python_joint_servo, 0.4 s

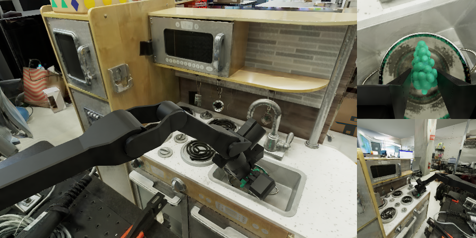R joints -17 177 134 -16 0 0, 597 -179 49, 48 -15 -86, -28 -96 1, 35. Camera 115 -330 588, 63 55 -55, 63 -77 -5
arm.servo_j([-0.289, 3.091, 2.332, -0.286, 0.004, -0.004])
arm.gripper.move(0.035)

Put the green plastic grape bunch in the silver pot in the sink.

arm.servo_j([-0.289, 3.100, 2.340, -0.287, 0.004, -0.004])
arm.gripper.move(0.000)
